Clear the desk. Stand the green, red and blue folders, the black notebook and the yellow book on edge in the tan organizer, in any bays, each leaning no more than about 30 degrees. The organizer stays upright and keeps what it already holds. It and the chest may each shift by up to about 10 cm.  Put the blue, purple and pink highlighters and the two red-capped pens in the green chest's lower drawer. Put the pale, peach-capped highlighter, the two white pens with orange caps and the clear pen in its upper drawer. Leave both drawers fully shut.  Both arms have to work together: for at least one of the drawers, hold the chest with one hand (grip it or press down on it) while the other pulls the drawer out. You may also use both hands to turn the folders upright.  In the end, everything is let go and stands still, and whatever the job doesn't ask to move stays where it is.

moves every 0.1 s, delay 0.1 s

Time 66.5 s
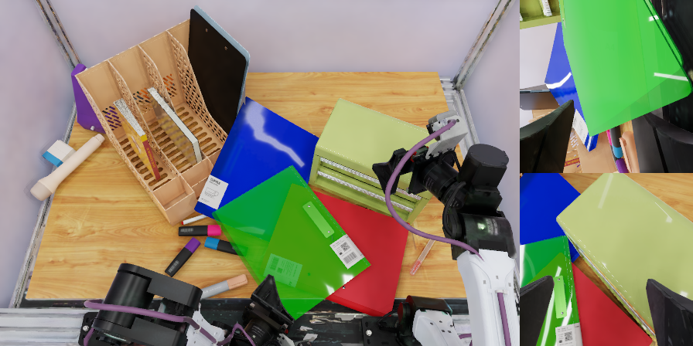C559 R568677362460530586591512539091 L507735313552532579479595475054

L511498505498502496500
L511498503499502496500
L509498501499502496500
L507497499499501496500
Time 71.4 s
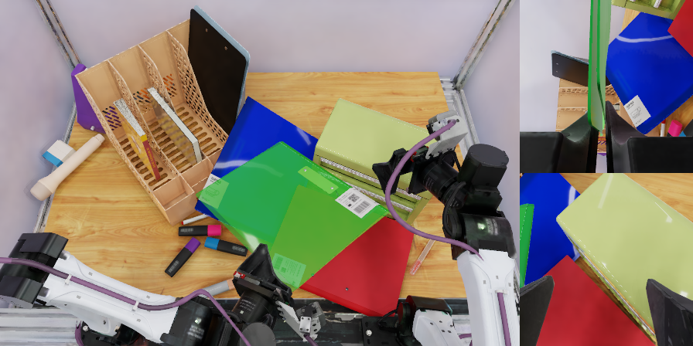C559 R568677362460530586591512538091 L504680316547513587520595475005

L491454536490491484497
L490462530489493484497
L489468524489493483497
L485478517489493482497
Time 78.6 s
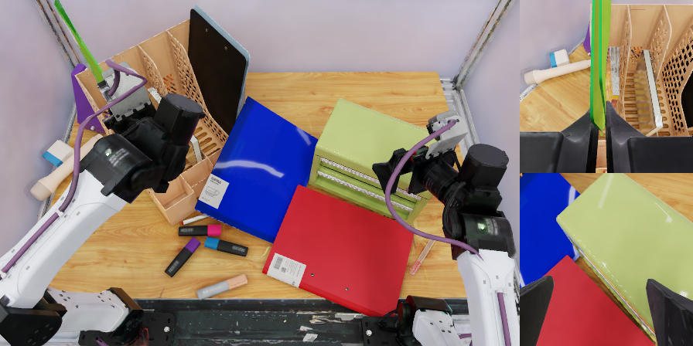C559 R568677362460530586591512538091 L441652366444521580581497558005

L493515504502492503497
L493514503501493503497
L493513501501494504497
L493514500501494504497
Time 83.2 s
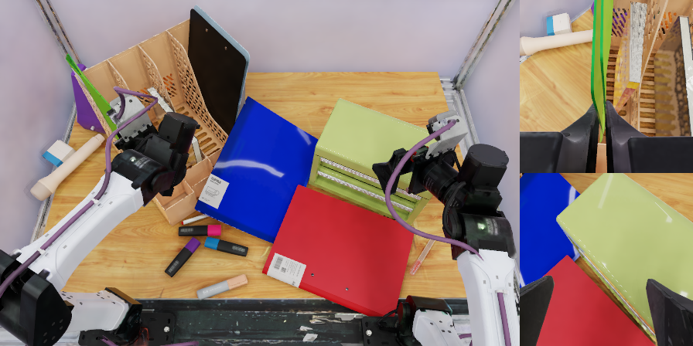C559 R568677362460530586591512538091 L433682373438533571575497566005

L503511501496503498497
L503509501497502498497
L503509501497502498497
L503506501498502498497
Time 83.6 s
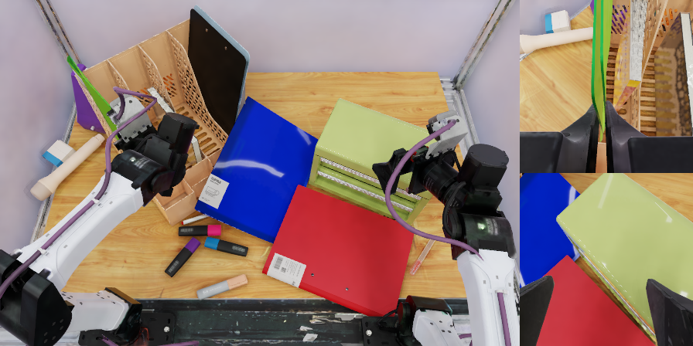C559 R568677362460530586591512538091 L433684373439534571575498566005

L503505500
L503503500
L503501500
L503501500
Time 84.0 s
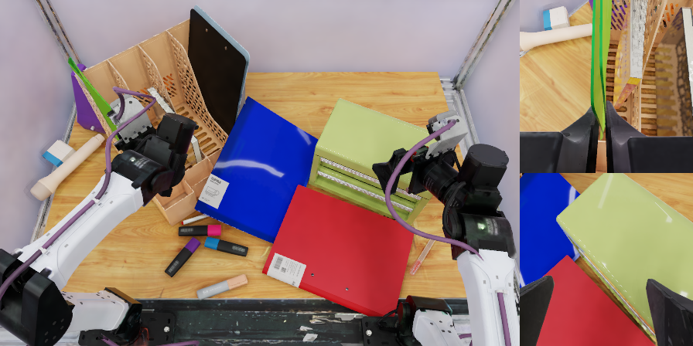C559 R568677362460530586591512538091 L434685374439536571576498565005

L503501500
L502501500
L502500500
L502500500
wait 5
L502500500500500500521
L501500500500500500521
L501499500500500500518
hold
hold
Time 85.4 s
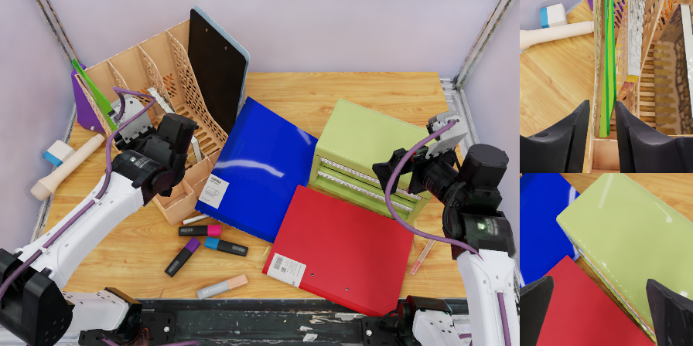C559 R568677362460531586591512538091 L434685374440537571576498565025

L498498500
L499498500
L509497489497500497500
L519495478493500494500
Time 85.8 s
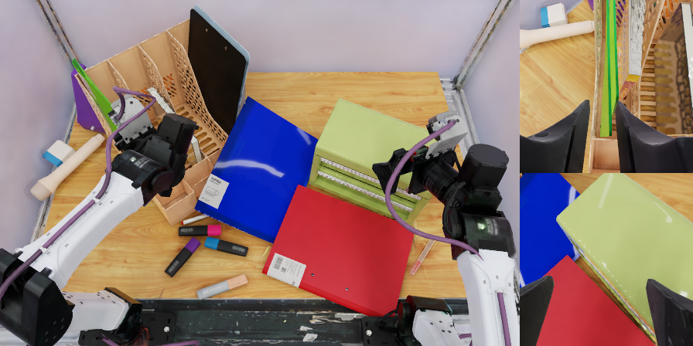C559 R568677362460531586591512538091 L434686373440537571576498565025

L522493474492500492500
L527499471494502489511
L527509468495503488511
L524512471496503489508
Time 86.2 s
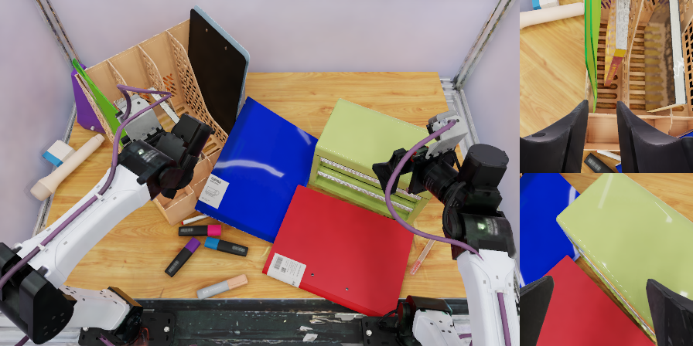C559 R568677362460531586591512538091 L442684368445545571578495563031

L529512476501505487517
L531513479505506485517
L529513482507506485512
L533514482508507484516
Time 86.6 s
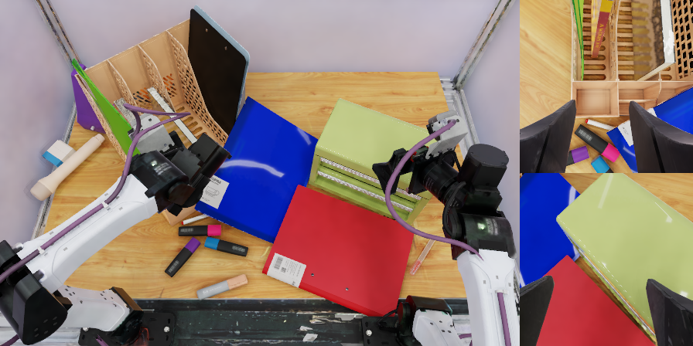C559 R568677362460531586591512538091 L451687362454550573580489559051

L536513485510507482515
L534512487509507482511
R503512497498498494460 L536512485509507481500
R506524494496495488460 L536510484509507479500
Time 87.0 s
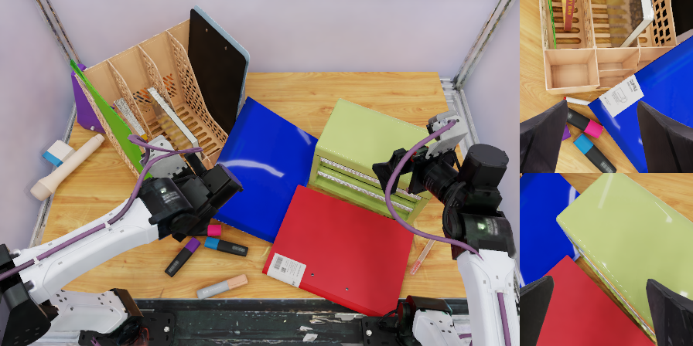C559 R568677362460531586591512538091 L461693355468551580584476549066

R508531492495494486460 L534509485508507481500
R509540489493493483460 L536510483507508480500
R509546486492491482460 L536510482506507479500
R507544486492491483468 L534509483505507480500
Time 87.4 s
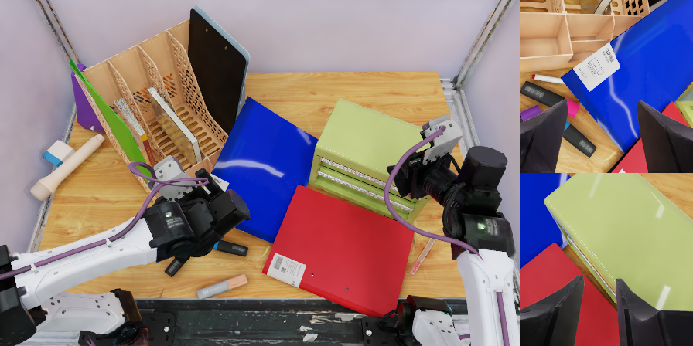C559 R570683360461537584591501542023 L473698349485549586582458539066

R508546486492491482488 L535510480504508479500
R508546486492490481500 L535509479504508478500
R508543486492491482500 L532508480503507480500
R510545486492491481500 L534508478502508479500
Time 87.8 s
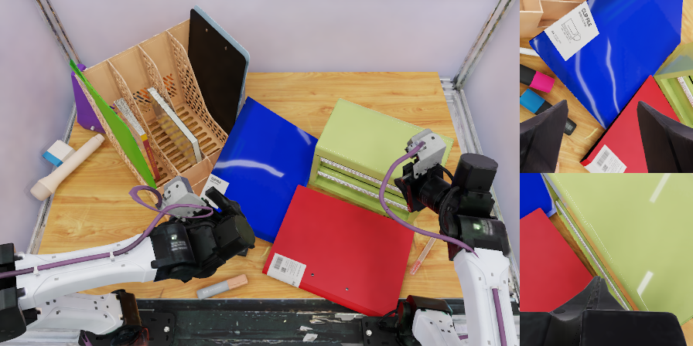C559 R573693358461548579586489549000 L482702342500547588578445529066

R512546486492492480500 L534508477501508477500
R511543486492493481500 L529508479501508480500
R512544485491493480500 L531508475500509479500
R511544485492491479500 L533505474499509477500
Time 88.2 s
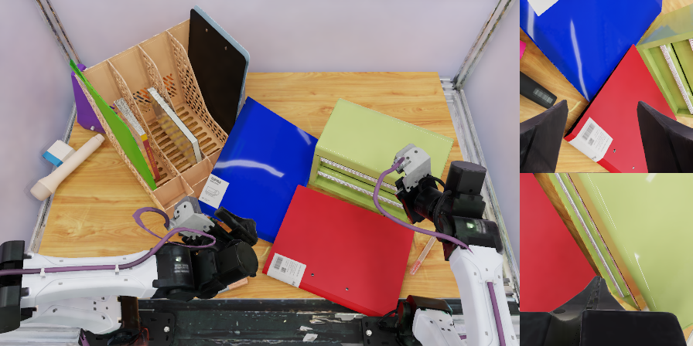C559 R576705355465559573580479556000 L491707335516546588571433522066

R509541486492492482500 L530504477499508479500
R511545485491491480500 L531506474497510478500
R512545485492491479500 L531507473496510477500
R510539487493492481500 L527506475497509480500
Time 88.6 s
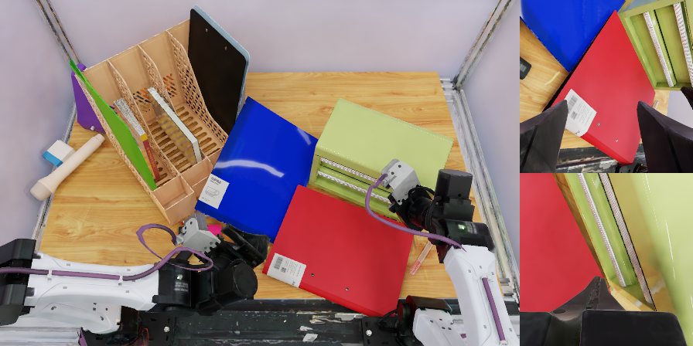C559 R579716352471569566571470563000 L499710327532543585561422517066

R512540487493492480500 L529507471495511480500
R514539489494491479500 L530505469494511478500
R512533491496492482500 L525504474494510481500
R509523493497495487500 L525507473494510481500
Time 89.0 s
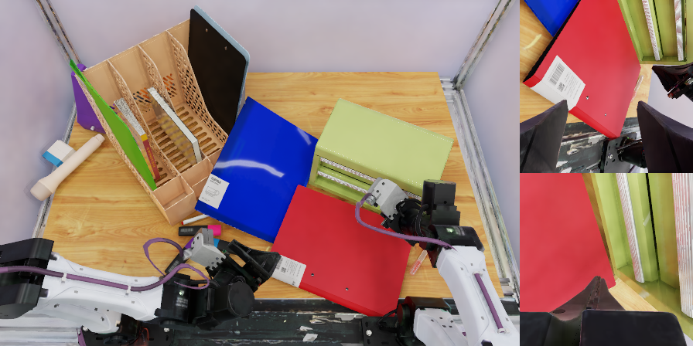C559 R581727348479579558560463571000 L506714319546540579550414514066

R505509498500497492500 L527508474494510480500
R503503501501498495500 L521506479495508483500
R501504499500498497500 L518509483496507485500
R500505497 L516505489496505485500
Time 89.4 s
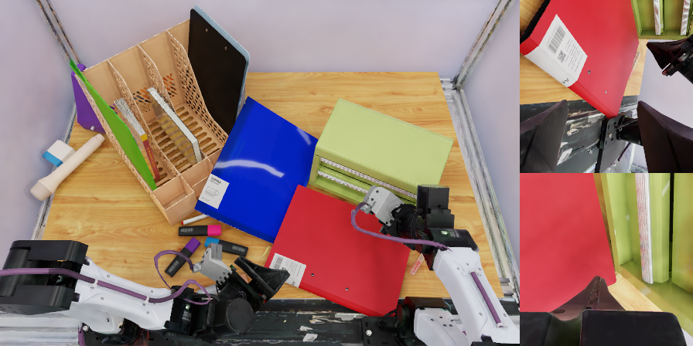C559 R583730347483580557555459573000 L511721312557538573542410514066

R500505496 L515508491497504487500
R500505496 L511510494498504490500
R500504497 L509504496498503491500
R500502498 L508500497499502491500
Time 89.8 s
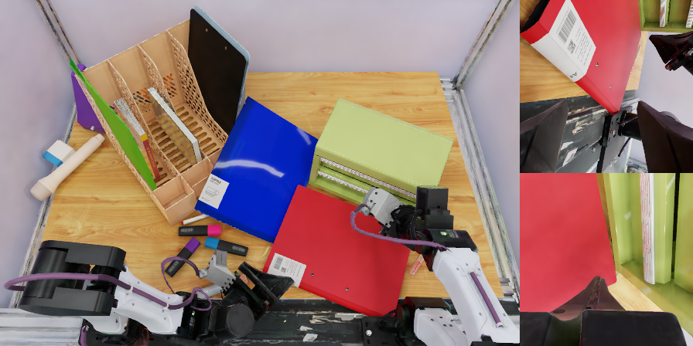C559 R583731347484581557554459574000 L513727311560537571538409515066

L507499498499502493500
L505501498499502494500
L502502499500502496500
L502503499500502496500
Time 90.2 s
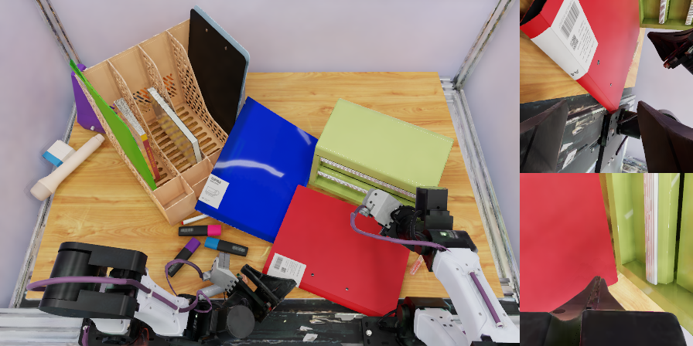C559 R583731347484581557553459574000 L515729310562535570534407516066

L502504499500502497500
L502501500500502497500
L501498500500502497500
L500495500500501497500
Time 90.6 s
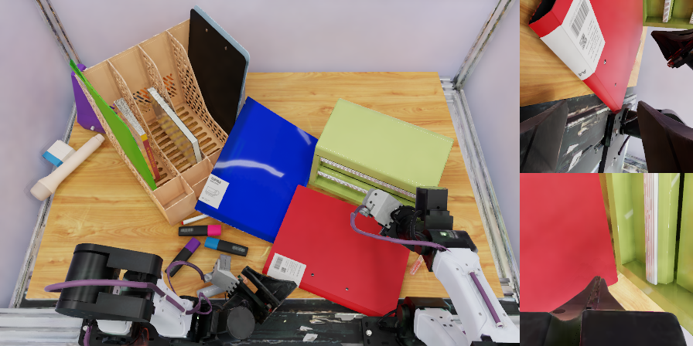C559 R583731347484581557553459574000 L516731310563534570533407516066

L499496501
L499497501
L499497501
L499498501
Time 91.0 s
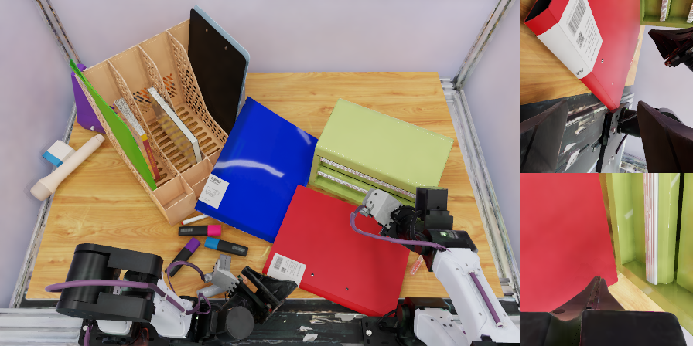C559 R583731347484581557553459574000 L516731309564534569532407516066

L500498501
L500498501
hold
hold
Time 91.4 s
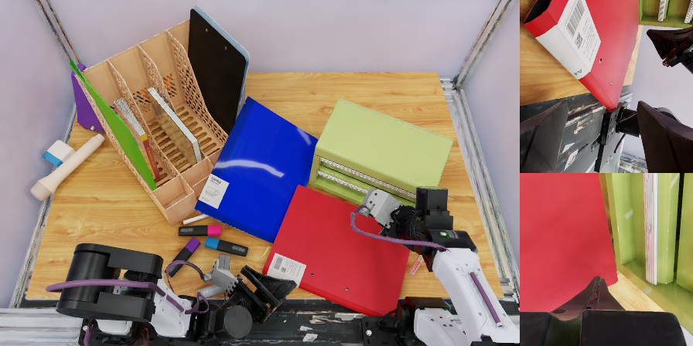C559 R583731347484581557553459574000 L516730310564533569531406516066

hold
R499509499
R499516499
R499520499500501501500
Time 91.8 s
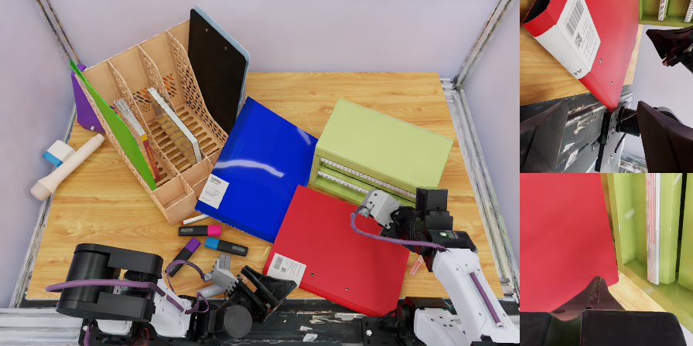C559 R583731346484581556553459574000 L516730310564533569531406516066

R499513503
R499507507
R499505509503501500500
R499507508
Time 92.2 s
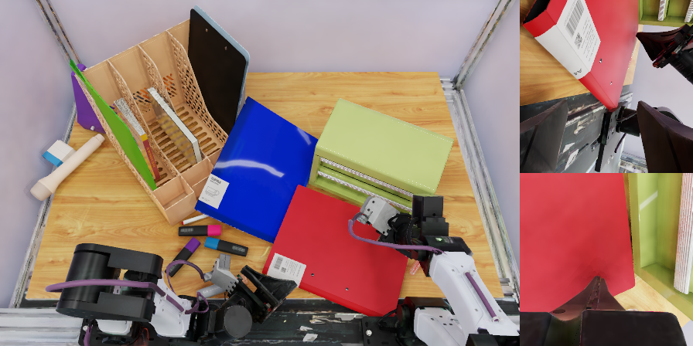C559 R583737344484582554553461575000 L516730310564533569531406516066

R499506506
R500506505
R500508504
R500511502
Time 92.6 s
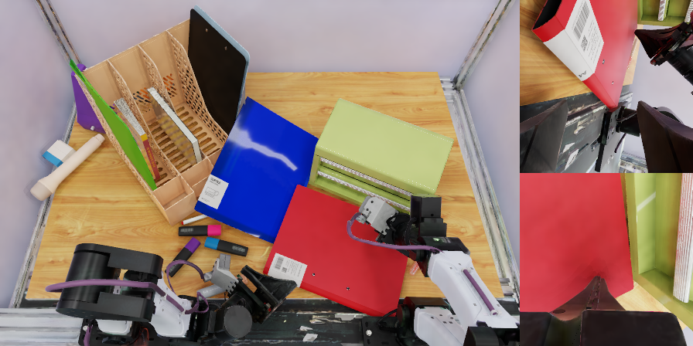C559 R583739346484581556553459575000 L516730310564533569531406516066

R500511501
R500508500
R500507499
R499507497
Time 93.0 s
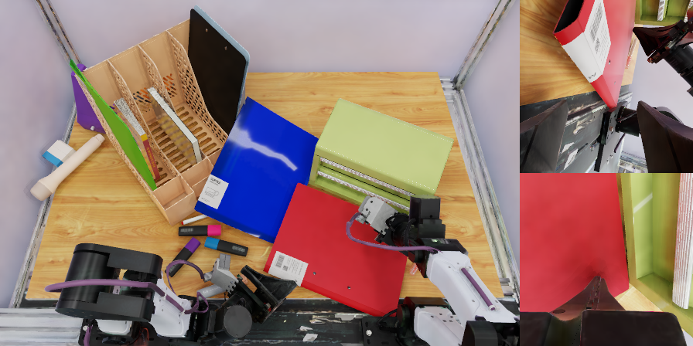C559 R583740347484580558553457574000 L516730310564533569531406516066

R499508495497501501500
R499507495
R499508495497501501500
R499508495497501501500
